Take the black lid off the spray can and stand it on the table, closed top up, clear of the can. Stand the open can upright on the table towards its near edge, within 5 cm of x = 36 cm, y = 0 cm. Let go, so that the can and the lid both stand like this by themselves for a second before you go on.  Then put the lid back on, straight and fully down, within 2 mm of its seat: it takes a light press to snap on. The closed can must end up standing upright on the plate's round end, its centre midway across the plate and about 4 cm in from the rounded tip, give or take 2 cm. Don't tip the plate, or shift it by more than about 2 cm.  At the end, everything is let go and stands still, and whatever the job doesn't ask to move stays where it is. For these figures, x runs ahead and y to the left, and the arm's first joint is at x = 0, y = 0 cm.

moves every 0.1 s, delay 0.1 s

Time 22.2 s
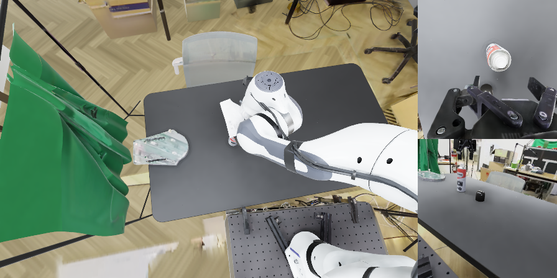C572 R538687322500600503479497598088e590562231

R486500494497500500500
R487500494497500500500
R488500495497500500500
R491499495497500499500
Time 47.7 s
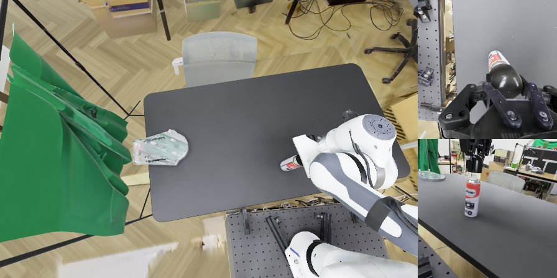C572 R597686289500600499479501598051e603554190

R500522501
R500518500
R500515499
R500511499
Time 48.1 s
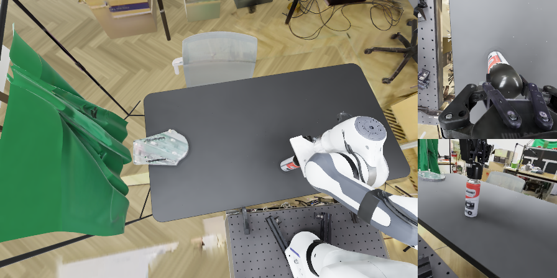C572 R597691289500600498478502598051e603554196

R501510499
R501509499
R501510498
R501511497
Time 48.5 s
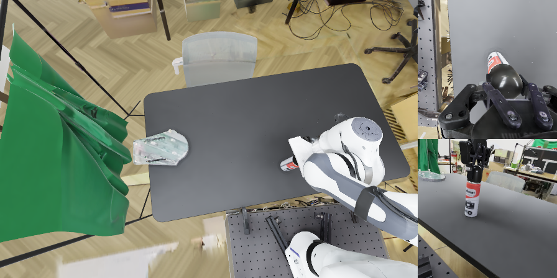C572 R597693289500600498479502598051e603554199

R501512496
R501510496
R501511495
R500511495
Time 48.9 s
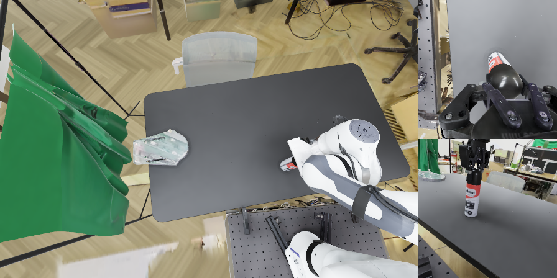C572 R597695289500600499479501598051e603554200

R501512494
R501512493
R501512492
R501512492
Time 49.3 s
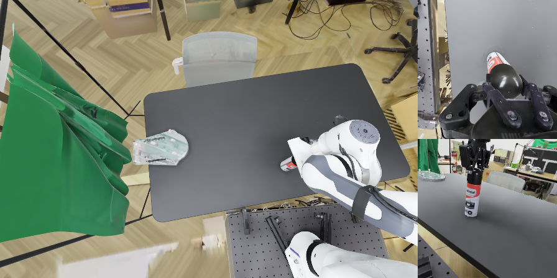C572 R597695290500600500479500598051e603554200

R501512492
R501512492
R501512492
R501512492
R501512492
R501512492
R501512492
R501507494
R500502497
R500502497500501500530
R500503497500501500530
R501503497500501500530
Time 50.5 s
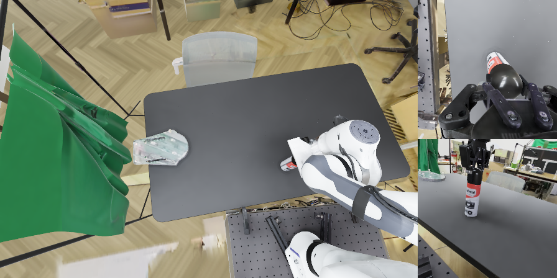C572 R597695290500600500479500598055e603554200

R500502497500500500521
R500501498500500503513
R499501498499500506500
R499501498498500513500
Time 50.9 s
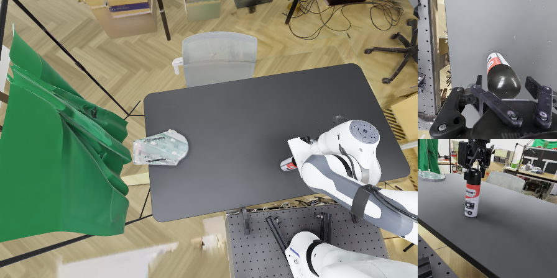C572 R597696289499600499480501598081e603554201

R500502497497499518500
R500503498496498522500
R499504499495498524500
R497505500495497525500
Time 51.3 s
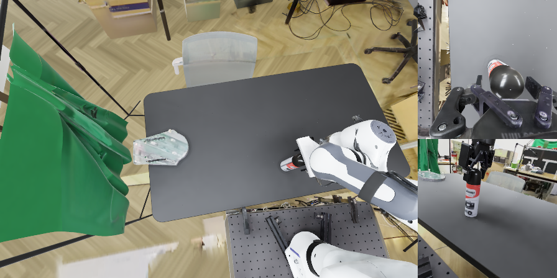C572 R597696288481598497481500598081e605554203

R497506501495497525500
R497508502495497525500
R498509503494498525500
R499510503494498525500
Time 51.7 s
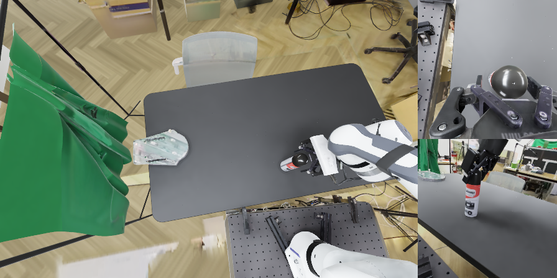C572 R595697287456589491481500598081e607555210

R501512504495498525500
R503513504495498524500
R505513503495499523500
R505513503495499520500
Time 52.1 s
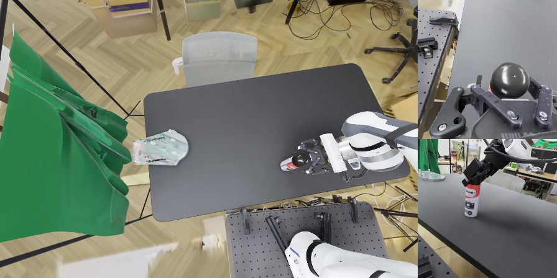C572 R593699288434574487480500598081e609558224

R506512503496499517500
R505509502497499512500
R505507502498499508500
R504503501499499505500
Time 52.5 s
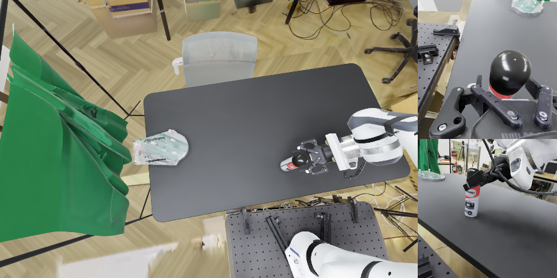C572 R594702288423561484480501598081e611564236

R503500500
R503499499
R504498498
R504499498
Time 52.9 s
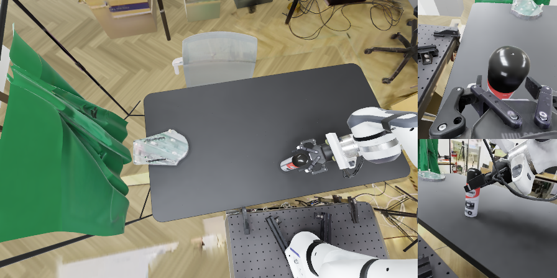C572 R594703289421559482479501598081e612565240

R504499498
R503500498
R502500498
hold
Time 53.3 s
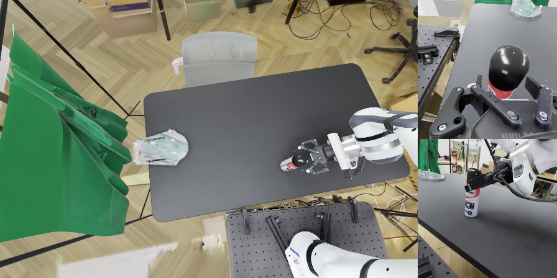C572 R595702289420558483479500598081e612565240

hold
hold
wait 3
R499501499500500499460
R500501499500500499460
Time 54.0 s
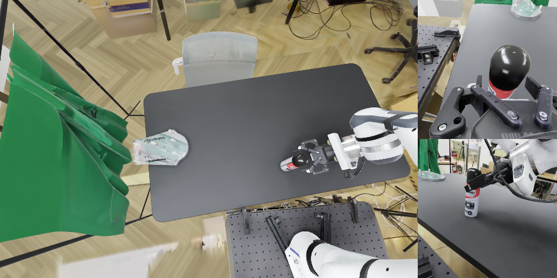C572 R595702288420558483479500598079e612566240

R500501499500500499460
R501501499500500499460
R501501499500500499460
R501501499500500499460
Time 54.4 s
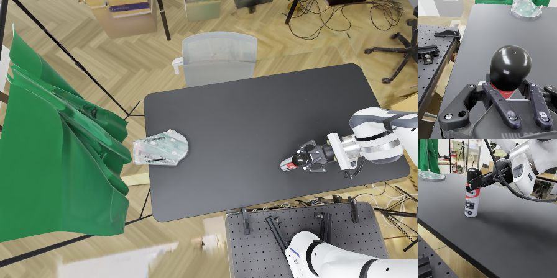C572 R595702288420558483479500598053e612566240

R501494499500500499460
R501487499500500499460
R498473500
R496459500
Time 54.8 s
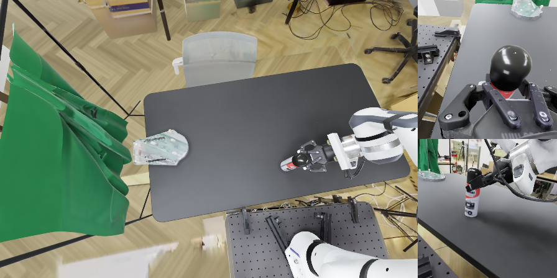C572 R595702288421558483479500598053e611565239

R484451502
R473447502
R460456502
R452467501
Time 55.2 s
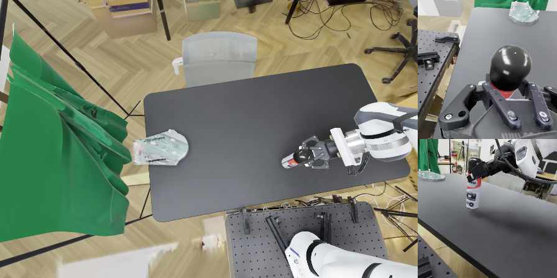C572 R592693291421559483479500598053e610562232

R461479499
R460487503
R458492507500503500490
R466494508500504500490
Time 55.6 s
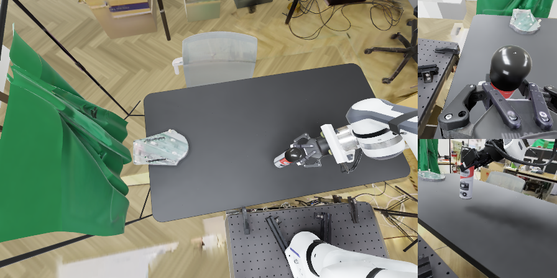C572 R580688291422559480476501597053e608559227

R461493509500504500490
R458493510501504501490
R466492509501504501490
R462492509501504500490
